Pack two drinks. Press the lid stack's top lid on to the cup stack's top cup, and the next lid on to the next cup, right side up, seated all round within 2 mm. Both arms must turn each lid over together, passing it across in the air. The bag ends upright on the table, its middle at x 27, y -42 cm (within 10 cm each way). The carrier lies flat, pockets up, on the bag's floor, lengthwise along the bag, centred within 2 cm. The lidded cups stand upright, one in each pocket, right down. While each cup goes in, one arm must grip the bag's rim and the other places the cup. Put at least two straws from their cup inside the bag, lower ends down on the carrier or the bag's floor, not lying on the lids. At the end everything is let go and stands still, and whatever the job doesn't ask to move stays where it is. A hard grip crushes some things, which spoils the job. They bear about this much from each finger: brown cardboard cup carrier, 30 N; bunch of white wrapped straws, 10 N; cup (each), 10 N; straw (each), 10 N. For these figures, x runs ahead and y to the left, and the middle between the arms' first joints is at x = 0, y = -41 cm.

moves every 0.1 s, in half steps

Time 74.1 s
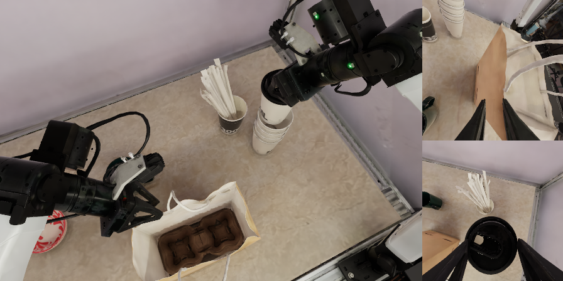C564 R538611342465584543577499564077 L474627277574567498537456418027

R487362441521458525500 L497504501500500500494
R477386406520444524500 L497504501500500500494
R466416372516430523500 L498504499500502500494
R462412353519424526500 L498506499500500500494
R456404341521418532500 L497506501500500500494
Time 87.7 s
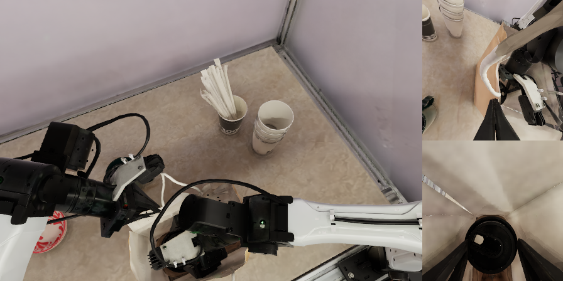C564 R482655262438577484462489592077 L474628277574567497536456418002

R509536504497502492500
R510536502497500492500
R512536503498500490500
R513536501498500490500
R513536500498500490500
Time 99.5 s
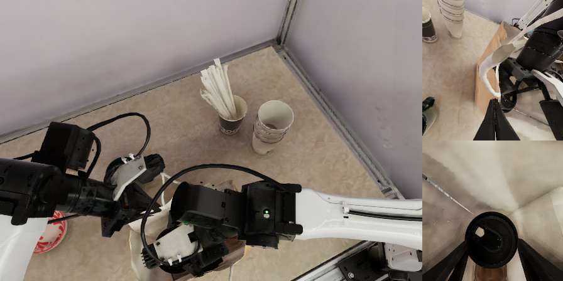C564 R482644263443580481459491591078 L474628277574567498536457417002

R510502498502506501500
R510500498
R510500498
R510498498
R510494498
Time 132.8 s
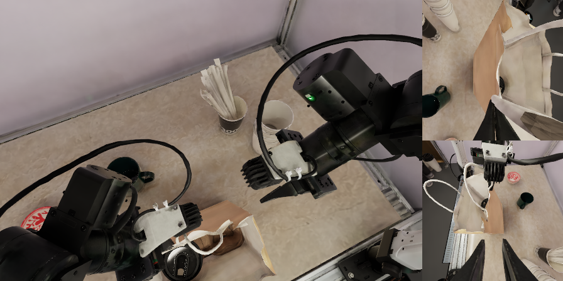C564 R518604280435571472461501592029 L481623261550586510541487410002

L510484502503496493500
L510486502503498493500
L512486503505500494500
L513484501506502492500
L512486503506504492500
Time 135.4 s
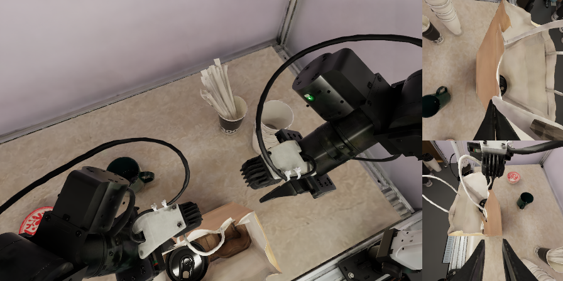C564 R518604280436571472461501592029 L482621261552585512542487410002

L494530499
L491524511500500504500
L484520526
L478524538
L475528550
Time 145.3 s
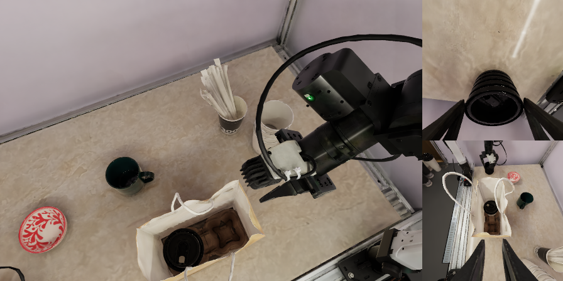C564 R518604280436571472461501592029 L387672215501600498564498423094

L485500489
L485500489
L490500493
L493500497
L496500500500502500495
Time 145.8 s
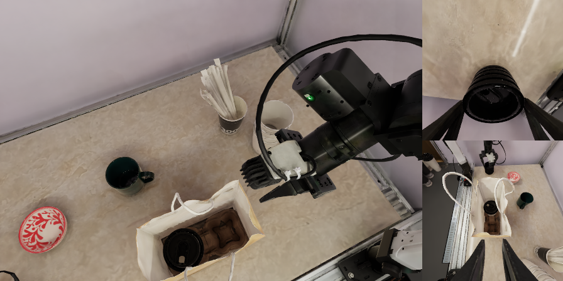C564 R518604280436571472461501592029 L385672213501600498564498423094

L497500501499500502495
L497500501499500502494
L497500501501500503494
L497500501501500503495
L497500501499500502495
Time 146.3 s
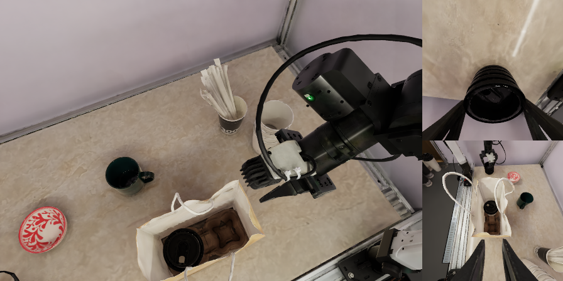C564 R518604280436571472461501592029 L385672213501600498564498423090

L498500499500500500507
hold
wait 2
R493500510486506502500 L500476500
R486500520472514504500 L500452500
R479498530453524507540 L517420525509500491500
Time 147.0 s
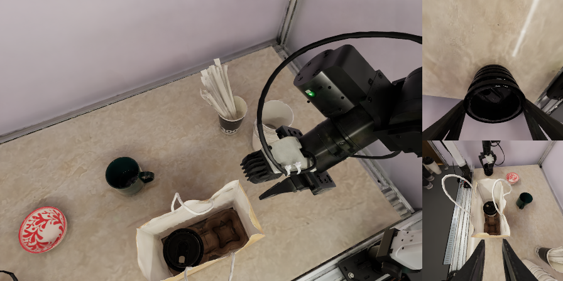C564 R517604282433569472464504593035 L385670214501600499564498423090

R473502536438530506540 L537394548518500480500
R469506534427530506540 L575390581528502462500
R464504534422530506528 L607398602534504445500
R463500533422532508522 L630406615538504432500
R463494533421532510510 L635408622539502425500
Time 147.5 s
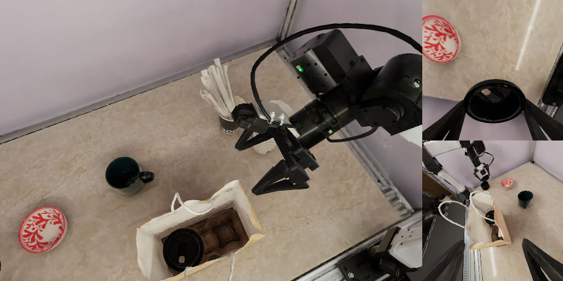C564 R513605291424555464483537591094 L394652231519597517560502420090

R465492532422532511500 L636402624541500424500
R466486535423532513500 L637396627542500427500
R468480536425532514500 L639394628541500426500
R472472538426532517500 L638392630540502428500
R474460537428534518500 L637390633539502430500
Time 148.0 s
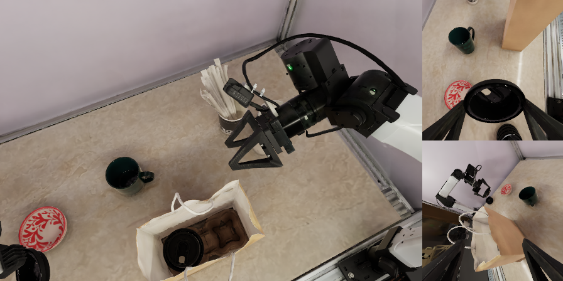C564 R507609299414536463501573568094 L417639252553578535558498418090

R476454537430534518500 L633388636537504433500
R476454537432534519500 L634386634536506435500
R475456539432534519500 L634384634536508437500
R476458542432534519500 L635384633535508439500
R476458546433536517500 L635382633536510442500
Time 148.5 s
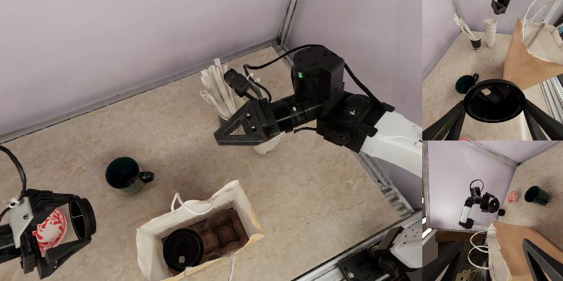C564 R501608306406517471507595531094 L440627275574551543553493416090

R460458550437536517500 L634376634536512442500
R443464551440536516500 L633370632538514442500
R423478542453528511500 L630366628539514443500
R411496530464520506500 L629364621539516445500
R433492517480514506500 L611372599537514453500
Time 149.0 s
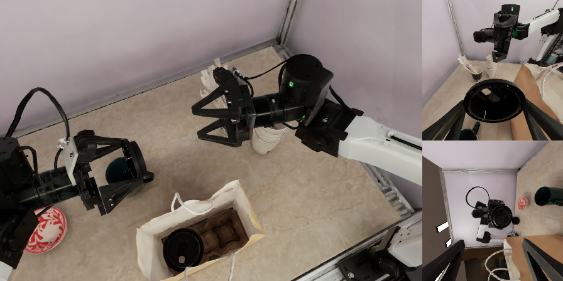C564 R490607313402507482507600501094 L464615300587521544547491412090

R463476514492512507500 L592378578534512459500
R489470510498510508500 L557400539527508471500
R494470508503508508500 L531418514522506481500
R496472505503506508500 L516434499518504489500
R497474503503504508500 L513444495514504493500
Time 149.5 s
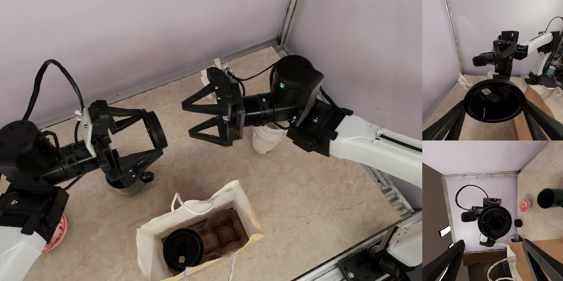C564 R488606314401505486505600498094 L472607309590506543544492410090

R497478501503504508500 L513454495513504495500
R496484498 L511458494511504496500
R497490497 L511466494511504496500
R500494496 L511480494507504499500
L509492495
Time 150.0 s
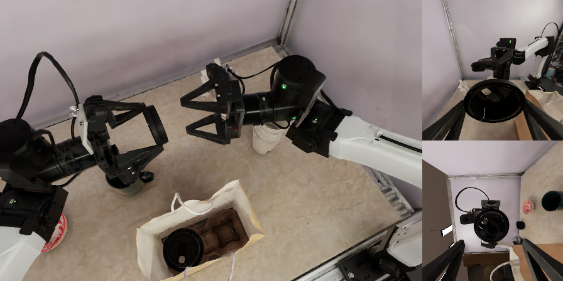C564 R487603314401502487502600499094 L473602308591502542542496409090

L503498499
hold
L497504501
L497504501
L497504501
L497504501
L497504501
L497504501
L497504501
L497504501
hold
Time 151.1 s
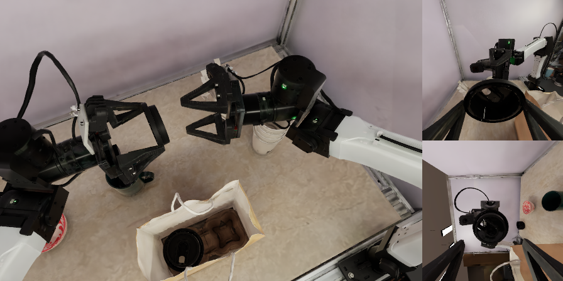C564 R487603314401502487502600499094 L474602308591502541541496409090

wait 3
R500506500
R499506502
R484502497
R470500493
R469498495
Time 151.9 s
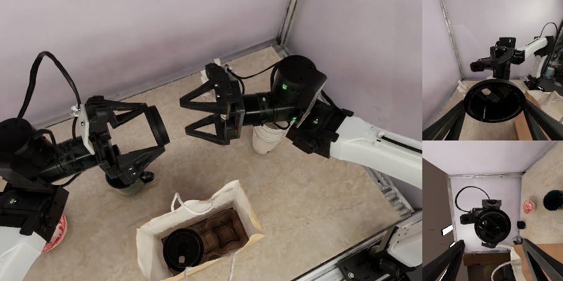C564 R486601313401501487501600500094 L474602308591502541541496409090

R462500496
R461512504
R459524508494502493500
R461528508494502493500
R464528507494502493500
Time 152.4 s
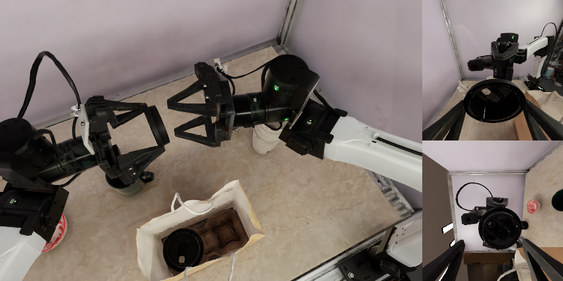C564 R482599310401500485500600500094 L474602308591502541541496409090

R466526506496504494500
R466526506496504494500
R464524506496504494500
R470524508498504495500
R475526511498504495500
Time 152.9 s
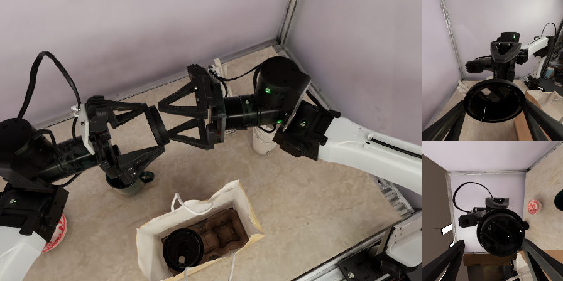C564 R479599309401501486501600500094 L474602308591502541541496409090

R481528513498502495500
R483526514
R483526512
R483526512
R486524511
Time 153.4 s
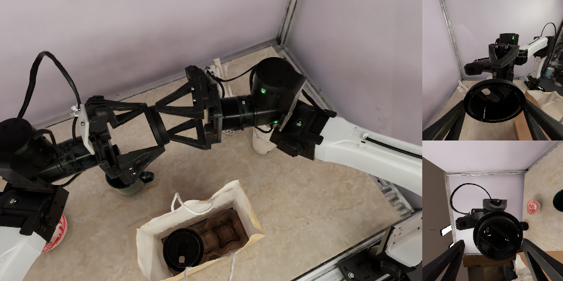C564 R477601310401502486503600499094 L474602308591502542542496409090

R490516507
R497504503
R500492500
R501490498
R501494498
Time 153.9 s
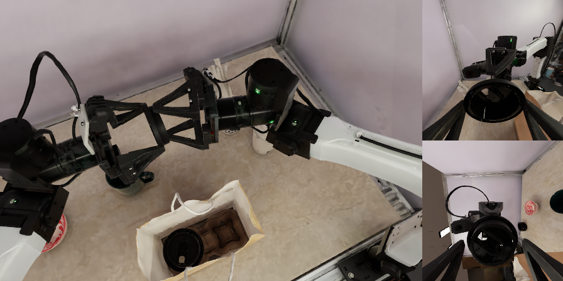C564 R476602311401503487504600499094 L474602308591502542542496409090

hold
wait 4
R501498498499500502495
R501498498499500502495
R501498498499500502493
R503498499499500502493
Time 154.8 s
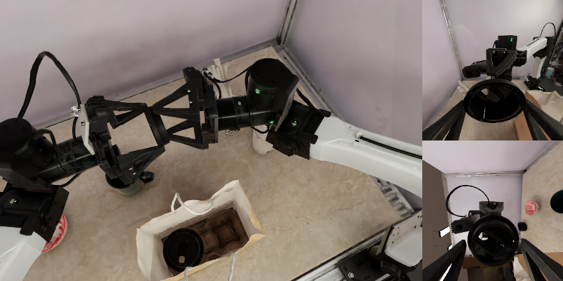C564 R476602311401503486503600499087 L474602308591502542542496409090

R502500501499502502493
R502500501498502499493
R503502499498500499493
R503504499498500499493
R503504499498500499493
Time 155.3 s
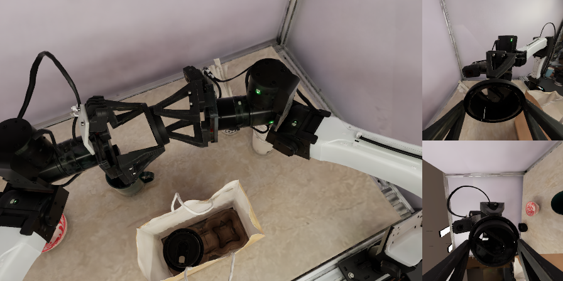C564 R476602311401503487503600500075 L474602308591502542542496409090

R503502497498500499493
R503500499498500499493
R501498498500500500493
R503496499500500500493
R503496499500500500495
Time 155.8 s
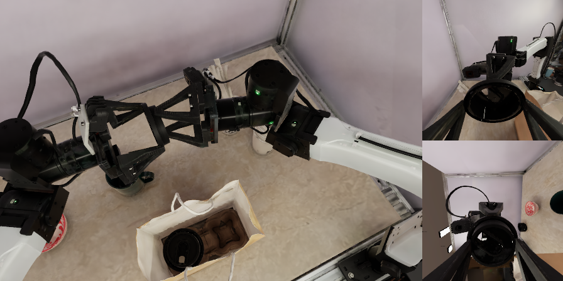C564 R476603311401503487503600499070 L474602308591502542542496409090

R501498498500500500495
R504498500500500500506
R508496502
R508498502
R508498502
R508496502
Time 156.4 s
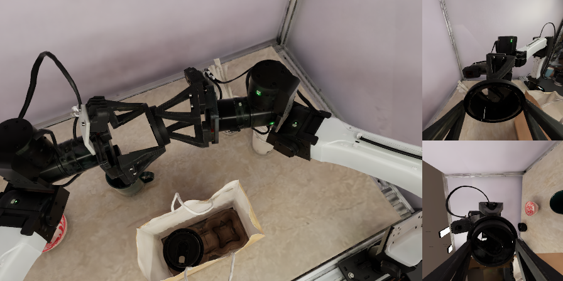C564 R477603311401503487503600499070 L474602308591502541541496409090

R505496503
R505498503
R505498503
R505498503
R504496500
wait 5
L500500500498500499514
L499500502500500500506
L499500502500500500505
R497504501
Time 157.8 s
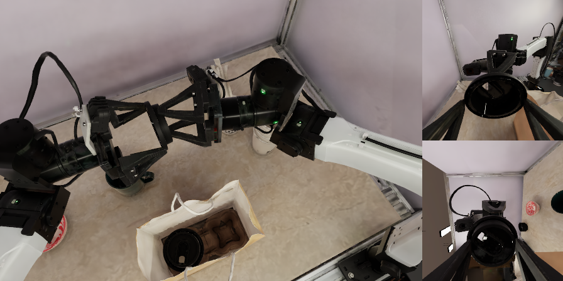C564 R478601310401502487502600500070 L475602308591502541541496409094

R493512501
R493512501
R493512501 L478500490
R495512502 L458500481
R518514513500500496500 L439500456496500509495
R544514525503498493500 L423488434493500519495
R577526533514498475500 L441472403490504535494
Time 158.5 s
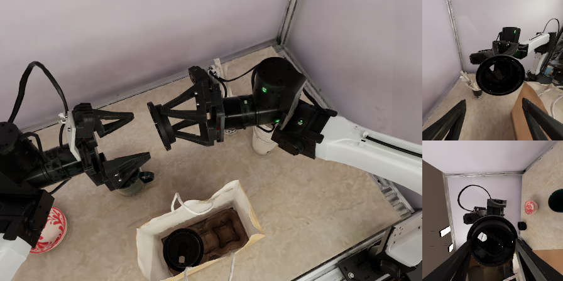C564 R480603312401505487505600499070 L465606305590510543544491411090

R604530537527496460500 L469470380487510547494
R614528524539492448500 L491480371481514555495
R613528512547486440500 L495504368472512562494
R609538506551484433500 L493530367463508567494
R616560503547482427500 L493540362457508568494
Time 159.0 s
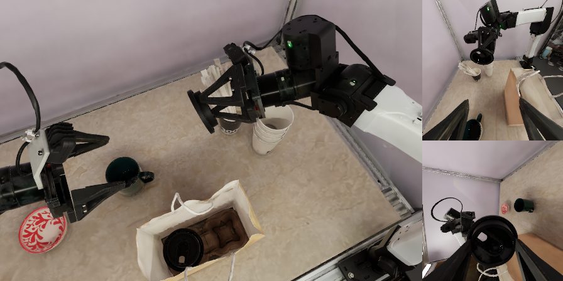C564 R499604321406534491532592521070 L460597288583538541544499410080

R618576506546484420500 L503562369456508566494
R622592512543486416500 L516588384454510562494
R621602518542486414500 L525610421459508547494
R625602520543488412500 L529596452472506533494
R628590524544488414500 L519566478485502517494
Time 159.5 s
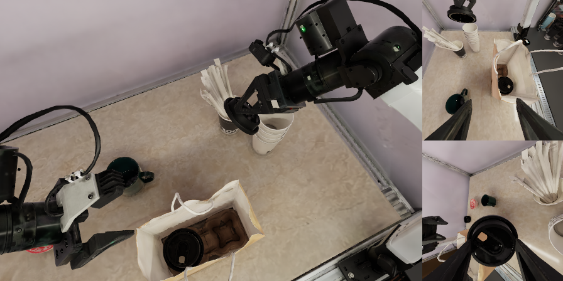C564 R518614324429571501563563545070 L464611272568569524541491409070

R629576526546488415500 L509528489498500510494
R631568532547488416500 L506488496510500502494
R632560534547488416500 L506472496513502500494
R622548532545488426500 L510472493510502498494
R614540526540490433500 L510478493508502497494
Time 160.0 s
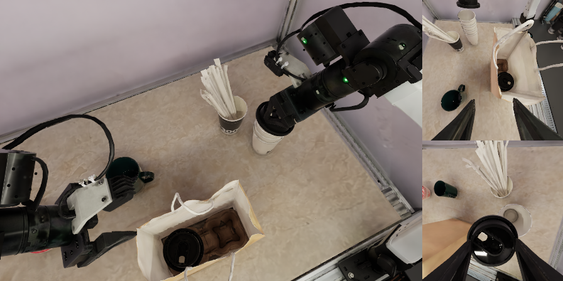C564 R537625329464591519578519559070 L464615271565573523542491409060

R585524515527492451500 L511480496506502496494
R557508511520494467500 L508482497506502496494
R535502505512496479500 L505490498503502497494
R526504501505496485500 L504496502501500498494
R521502497503498488500 L502498501499500497494
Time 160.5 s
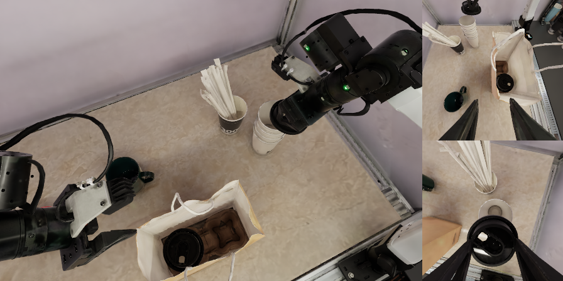C564 R544627331476593527578502562070 L465613271565571525541494409050

R520502496502498490500 L502500501499500497494
R516502494502498492500 L502500501499500497494
R511500494 L502500501499502497494
R506500496
hold
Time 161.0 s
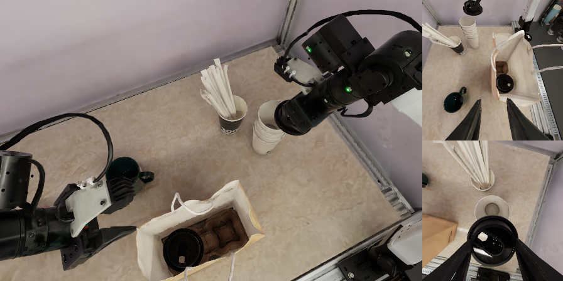C564 R546627331480594528578498563070 L465612271566571525541494409041

hold
hold
hold
hold
L500504500
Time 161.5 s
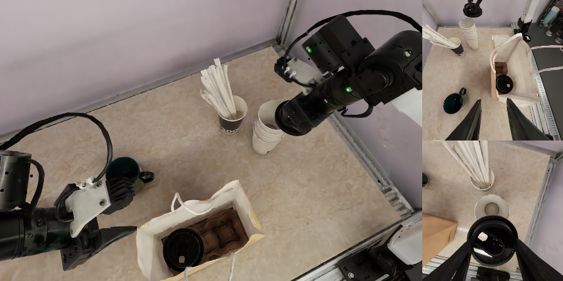C564 R546627331480594528578498563070 L465612271567570525540494409041

L500506500
L500506500
L498508499
L498506499
L500508500
L500506500
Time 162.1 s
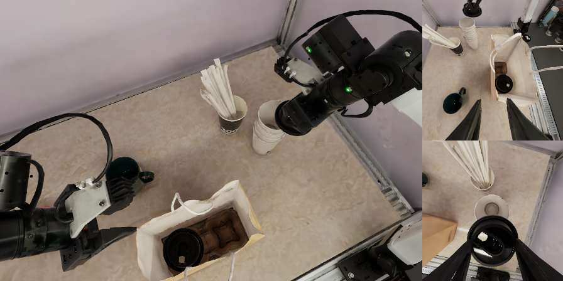C564 R546627331480594528578498563070 L465612270567570524540493409041

L499506502
L499504502
hold
hold
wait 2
R485508517496500498500 L505508503488498497500
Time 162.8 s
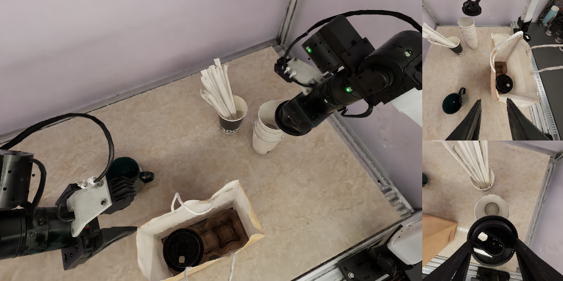C564 R546627331480594528578498563070 L465612271567571524540493409041

R471518535494500495500 L508518506479498493500
R458530549490500493500 L515528511466500487500
R457546551489500491500 L517536510457498483500
R472552533489500491500 L521536507454498481505
R485546517492500494500 L522536504452496480505
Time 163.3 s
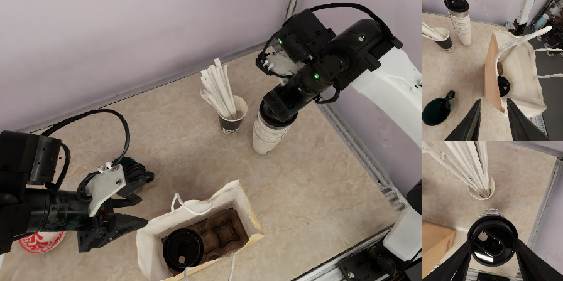C564 R539633339483596523578498563070 L469619274571570510538474411044

R495526506 L515518496465496484500
R498514504 L517514497475496488500
R499512502 L518508495482496492500
R500514500 L521508498485496493500
R498514499 L517512501486496496500
